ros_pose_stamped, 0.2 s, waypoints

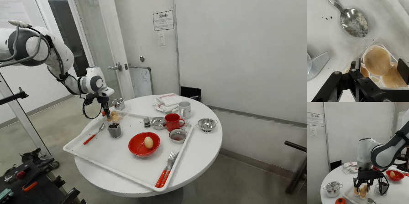R 653 258 68, -1 0 -100, 60 80 0, 59. Camera 139 -559 585, 70 55 -46, 56 -82 -14
pose: {position: {x: 0.6531, y: 0.2584, z: 0.0678}, orientation: {x: -0.318, y: -0.948, z: 0.001, w: 0.002}}
gripper: {position: 0.0587}

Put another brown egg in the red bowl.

pose: {position: {x: 0.6570, y: 0.2608, z: 0.0566}, orientation: {x: -0.318, y: -0.948, z: 0.001, w: 0.002}}
gripper: {position: 0.0180}
